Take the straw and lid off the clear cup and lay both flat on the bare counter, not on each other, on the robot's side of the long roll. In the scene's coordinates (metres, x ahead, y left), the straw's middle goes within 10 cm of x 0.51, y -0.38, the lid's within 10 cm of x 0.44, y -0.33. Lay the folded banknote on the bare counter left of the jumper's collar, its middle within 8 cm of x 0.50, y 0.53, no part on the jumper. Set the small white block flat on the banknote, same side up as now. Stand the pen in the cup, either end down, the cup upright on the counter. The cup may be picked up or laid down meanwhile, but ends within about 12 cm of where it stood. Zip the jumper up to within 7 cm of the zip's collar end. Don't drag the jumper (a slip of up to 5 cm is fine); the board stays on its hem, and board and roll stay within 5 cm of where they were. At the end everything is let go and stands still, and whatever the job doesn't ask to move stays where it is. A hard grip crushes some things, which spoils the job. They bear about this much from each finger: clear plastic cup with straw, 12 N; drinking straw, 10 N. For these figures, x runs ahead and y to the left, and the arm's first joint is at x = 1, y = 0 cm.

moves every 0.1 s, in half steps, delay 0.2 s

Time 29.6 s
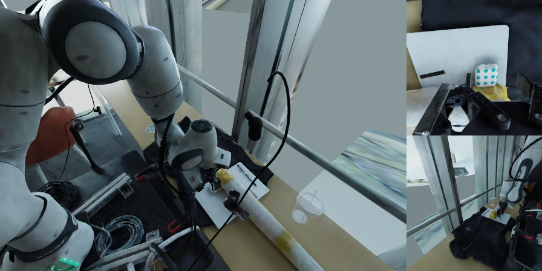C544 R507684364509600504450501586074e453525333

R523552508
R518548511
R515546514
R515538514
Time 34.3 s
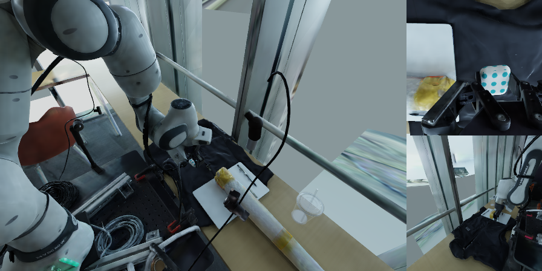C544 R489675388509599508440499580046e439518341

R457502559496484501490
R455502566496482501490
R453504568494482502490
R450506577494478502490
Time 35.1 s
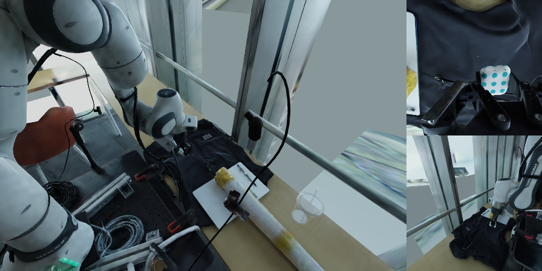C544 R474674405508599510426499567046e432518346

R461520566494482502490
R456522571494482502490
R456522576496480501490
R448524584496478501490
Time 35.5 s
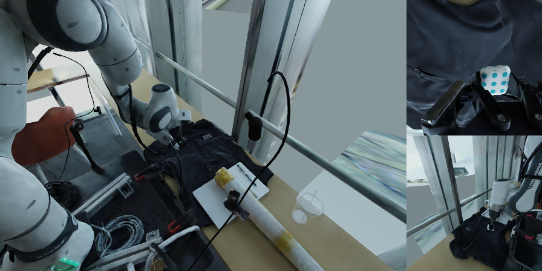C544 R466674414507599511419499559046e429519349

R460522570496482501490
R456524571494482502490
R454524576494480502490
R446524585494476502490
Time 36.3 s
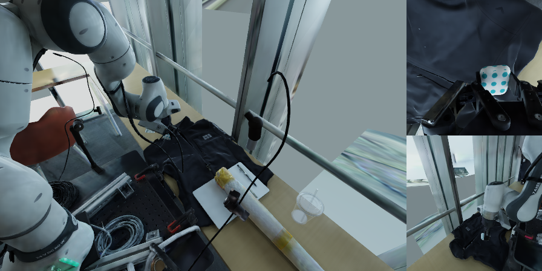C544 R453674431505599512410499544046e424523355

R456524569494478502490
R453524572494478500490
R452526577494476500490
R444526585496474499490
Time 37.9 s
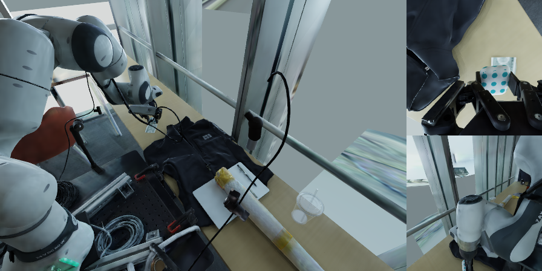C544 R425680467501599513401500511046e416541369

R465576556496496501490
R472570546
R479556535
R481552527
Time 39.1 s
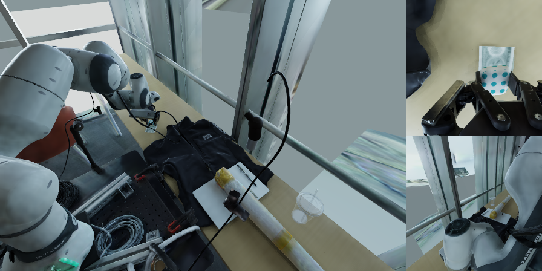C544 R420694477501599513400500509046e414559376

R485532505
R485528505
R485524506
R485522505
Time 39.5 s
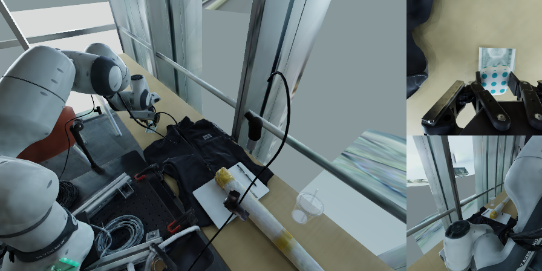C544 R419696477501599512400499509046e413561376

R487520506
R491514505
R497508503
hold
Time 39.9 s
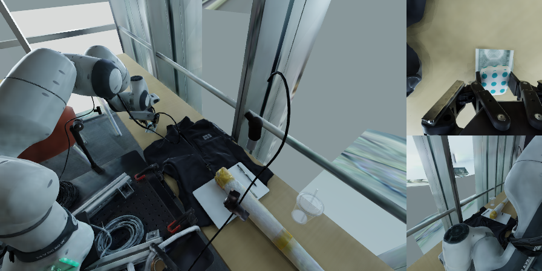C544 R417699477501599511400500508046e413563377

R504498501
R504496499
R501496498
R499498496
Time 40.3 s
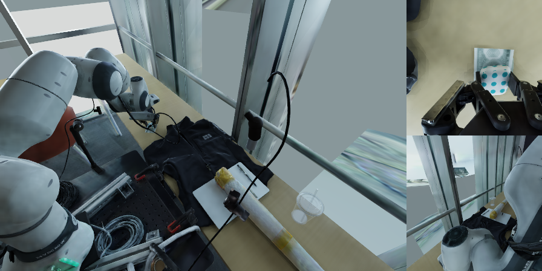C544 R418699478501599511400500508046e413564377

R499498496
R499498496
R499498496
R499498496
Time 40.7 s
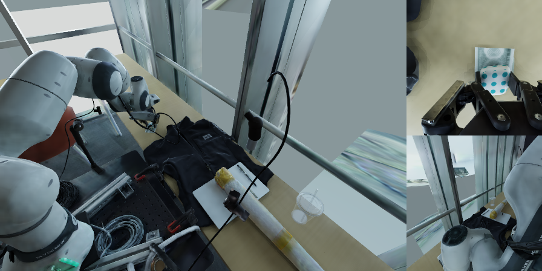C544 R418699478500599511400499509046e412564377

R499498496
R501498496500498500516
R501496496500498500516
R501486496500498500515
R501474496498498501507
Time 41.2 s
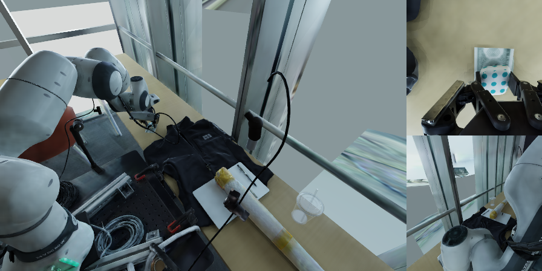C544 R418699478501599511400500509058e412564377

R505448490
R512424484
R531404464
R551392445
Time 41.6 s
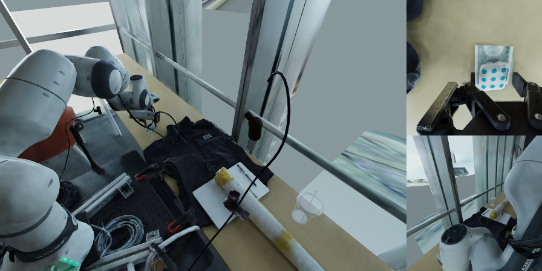C544 R418695479501599511400500509062e413560376

R564404429498500501500
R572422418497502503500
R567438416497504503500
R563456417499508502500
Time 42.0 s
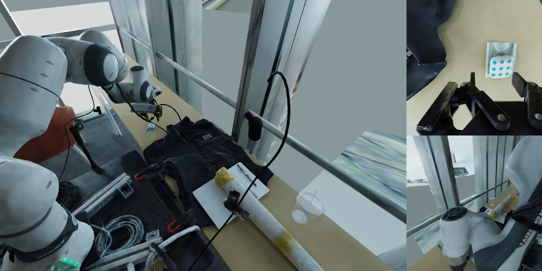C544 R427682473502599511401501510062e416549373

R560466420501512504500
R559472426503514503500
R563480429503520503500
R565484431503524503500
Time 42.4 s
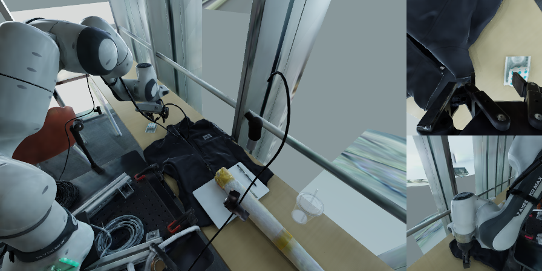C544 R439677460502600507402501518062e421539367

R566488433503528503500
R545490453505522503500
R543490456505522503500
R545490455505526503500
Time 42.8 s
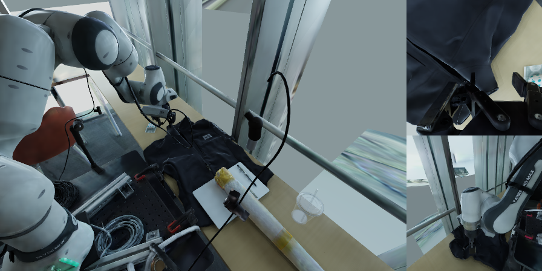C544 R449677451502600505404500528062e424535364

R556492448502530501500
R545492462504524501500
R549492461504524501500
R550492458504526501500
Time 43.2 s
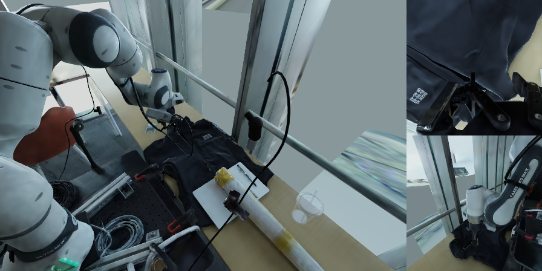C544 R458677442501600503409500541062e427532361

R558492449504530501500
R546492464504522501500
R547492461504524501500
R551492460504526501500
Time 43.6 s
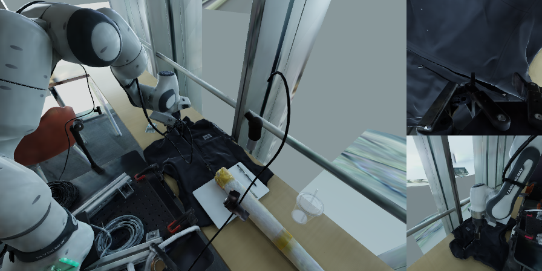C544 R466677435501600502415500552062e430531358

R559494451504530501500
R546494466504522501500
R549494462504524501500
R551494460504526501500
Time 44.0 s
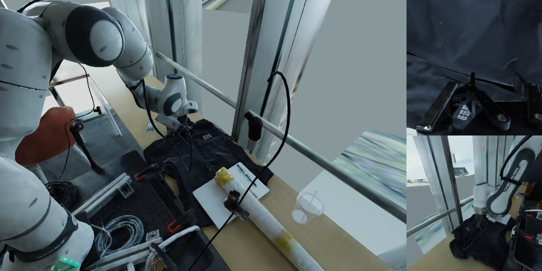C544 R474677428501600501421500562062e432530356

R559494453504530499500
R546494466504522499500
R549494462504522499500
R551494460504524499500
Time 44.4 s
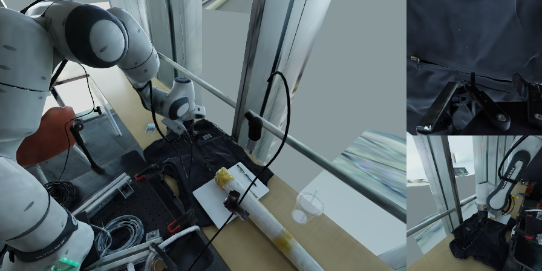C544 R483678419500600500431500572062e436529354

R559496451502526499500
R546496464504520499500
R546498459504516501500
R545502455504514501500
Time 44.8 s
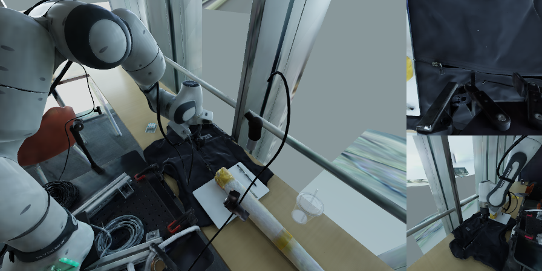C544 R491678412500600499439501579062e438529352

R550504452504514501500
R541502463504510499500
R537504468504504499500
R528504475
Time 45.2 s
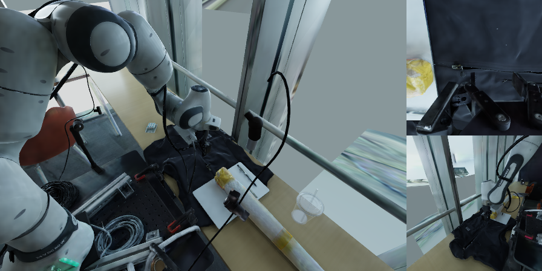C544 R499679403499600498446501584062e442529349

R525506478
R523506481506498498500
R523506485506498498500
R519506492506496498500
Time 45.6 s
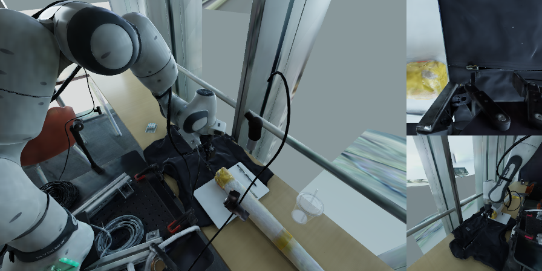C544 R502680398499600497447502585062e444529347

R518506497508496498500
R516506497508496498500
R514506498508496498500
R514508498506496498500
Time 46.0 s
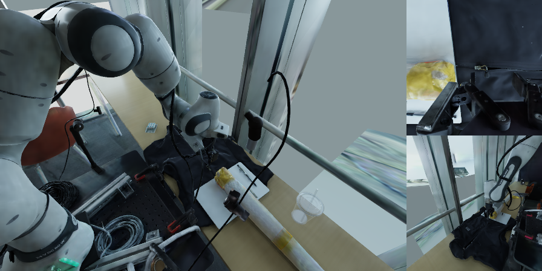C544 R504680395499600497447501585062e445529346

R510506505505496496500
R507506510507496496500
R506504513507496496500
R506504513506496498500
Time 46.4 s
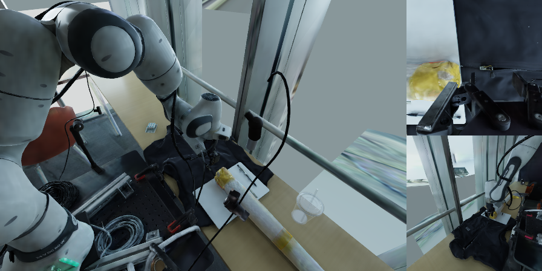C544 R505680394499600498447501585062e446529346

R506504513506496498500
R506504513506496498500
R504504513506496498500
R503506510
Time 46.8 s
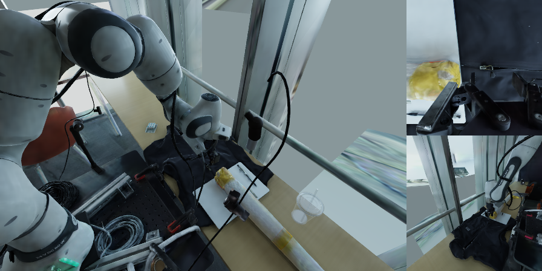C544 R505680394499600498447501585062e446529345

R502506506
R501506502
R500504500
hold
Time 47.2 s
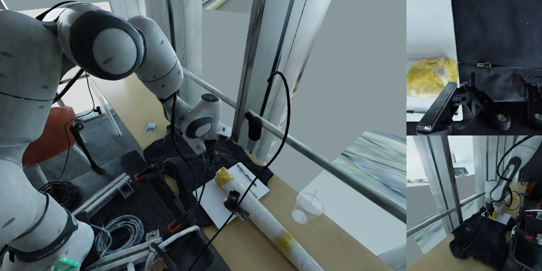C544 R505680395500600501446499584062e447529345

hold
hold
hold
R504506501499500498478
R504512501499500498478
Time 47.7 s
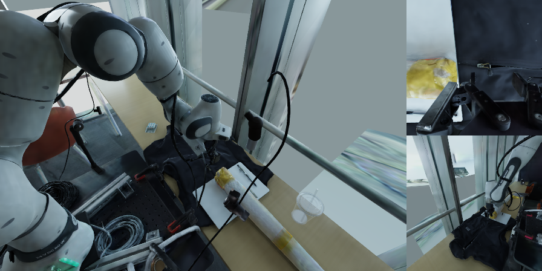C544 R505681395500600501446499584060e447529345

R507528502499500498481
R509540503498498501491
R509536503
R512538505
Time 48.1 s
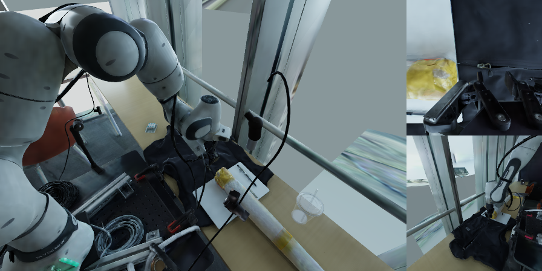C544 R505683395500600501446499584039e448531346

R512534507
R511528507
R508526506
R508524506
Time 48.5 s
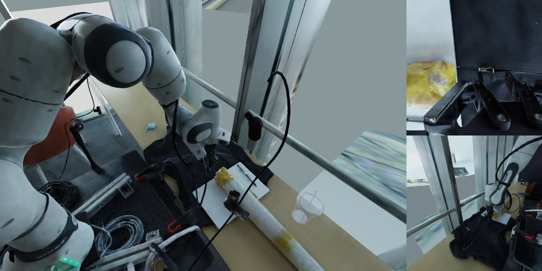C544 R506688395499600500445500584040e450534347

R508522506
R507520504
R507520504
R507518504
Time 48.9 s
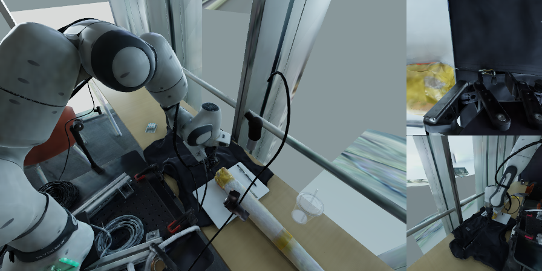C544 R506691395499600500445500584040e451537348

R506514505
R506510505
R506504505
R506502505
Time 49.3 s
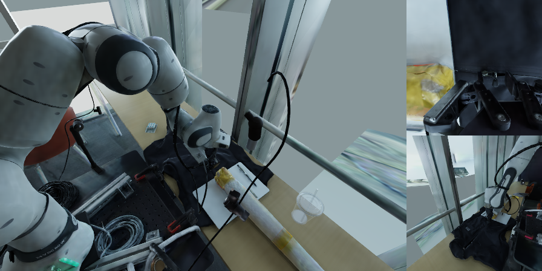C544 R506693395499600500445500584040e451538348

R506502505
R505502503
hold
hold
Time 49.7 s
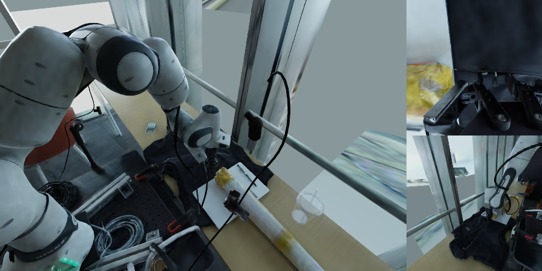C544 R507693396500600500445500584040e452539349

hold
hold
hold
R498498499500500500469
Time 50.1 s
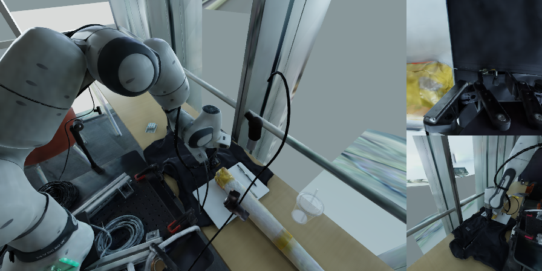C544 R507694396500600500445500583040e452539349

R498498499500500500469
R499498498500500500473
R498498499500502500482
R498498499500502500486
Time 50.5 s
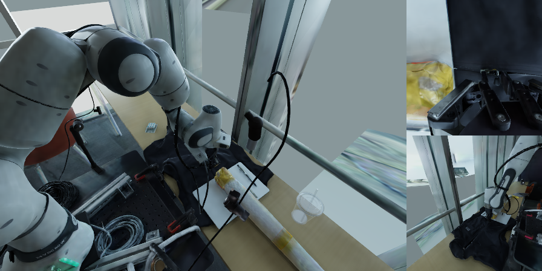C544 R507694396500600500445500583024e452539349

R498498499500502500486
R498498499500502500486
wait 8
R493498506
R487498514
R475496536
R463496557
R450496577
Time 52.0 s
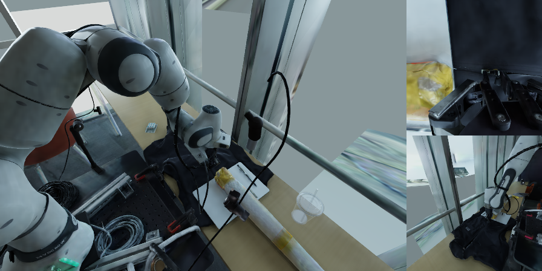C544 R506694397500600500445500583024e451539349

R445494589
R454496578
R454498578
R457500580
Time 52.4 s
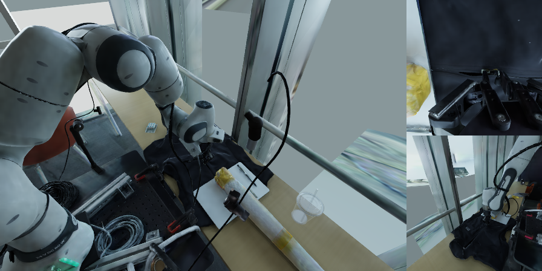C544 R498692408500600501445499583024e447539353

R464504569
R462506576
R459508579
R465508571
